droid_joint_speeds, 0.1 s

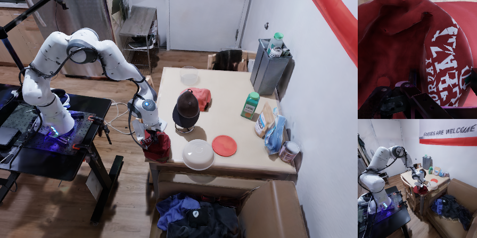R joints 26 43 -17 -120 43 155 -60, 535 66 50, -2 9 -100, -52 85 9, 64. Camera 825 -733 1253, -10 63 -77, 98 18 1

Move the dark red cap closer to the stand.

[-0.01, 0.00, 0.00, 0.01, 0.02, 0.00, -0.02, 0.71]
